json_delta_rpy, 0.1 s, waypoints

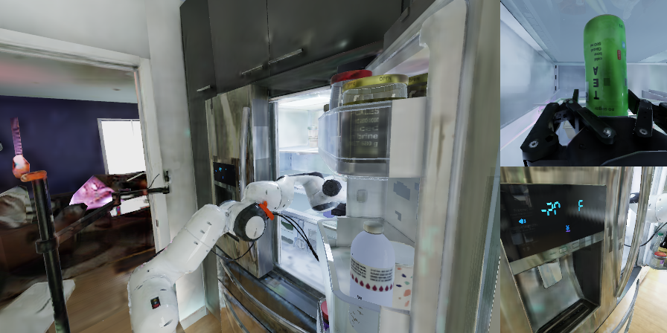R 951 -110 317, 92 10 -38, -10 99 0, 75. Camera -75 -583 661, 59 79 -15, 80 -60 -4

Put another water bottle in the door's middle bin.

{"arm": {"position": {"x": -49.3, "y": -0.9, "z": 10.4}, "rotation": {"roll": 0.1, "pitch": -0.2, "yaw": 0.7}, "grip": 0.86}}
